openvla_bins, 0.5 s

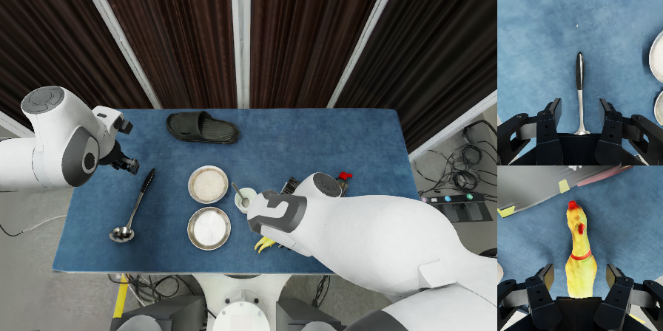R 81 218 849, -28 54 79, 60 74 -30, 62. L -352 6 767, 0 37 93, 95 29 -11, 45. Camera 893, 0 -37 -93

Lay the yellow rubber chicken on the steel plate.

128 128 128 130 128 129 66 128 128 128 128 128 128 136
